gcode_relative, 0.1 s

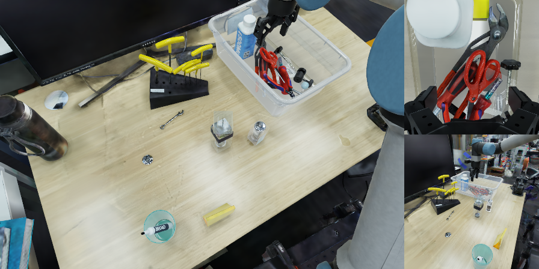R 652 -273 121, -1 0 -100, -13 -99 0, 83. Camera 292 305 715, 35 -29 -89, -64 -77 -1

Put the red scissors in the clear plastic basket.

G91 G1 X-11.9 Y1.4 Z22.7 A0.0 B0.0 C0.0 S83.3
